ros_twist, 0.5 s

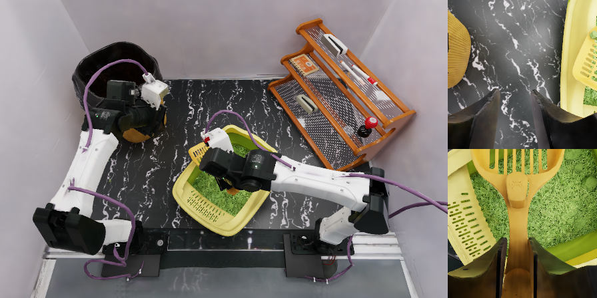R 160 12 213, 57 31 -76, 53 -85 5, 24. L 313 218 255, 60 -40 -69, -55 -83 0, 36. Camera -185 3 956, 50 1 -86, 1 -100 -1

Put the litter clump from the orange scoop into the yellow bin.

right_twist: {linear: {x: 0.082, y: 0.021, z: -0.006}, angular: {x: 0.00, y: 0.00, z: 0.46}}
right_gripper: {position: 0.000}
left_twist: {linear: {x: 0.000, y: 0.000, z: 0.000}, angular: {x: 0.00, y: 0.00, z: 0.00}}
left_gripper: {position: 0.035}
